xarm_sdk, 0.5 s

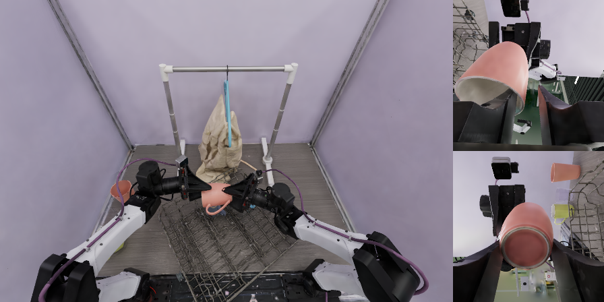R 248 -5 257, 46 89 -1, -2 0 -100, 66. L 249 61 299, 19 -98 -6, 1 -6 100, 31. Camera -90 10 851, 68 -3 -73, -4 -100 0
right.set_servo_cartesian([248.2, -4.6, 257.2, -90.9, 1.1, -27.1])
right.set_gripper_position(632)
left.set_servo_cartesian([248.7, 61.5, 298.9, 93.7, -0.1, 11.0])
left.set_gripper_position(298)

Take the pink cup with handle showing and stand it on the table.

right.set_servo_cartesian([248.0, -4.5, 257.0, -90.9, 0.9, -27.6])
right.set_gripper_position(245)
left.set_servo_cartesian([251.9, 60.5, 295.1, 93.2, 0.7, 13.6])
left.set_gripper_position(0)
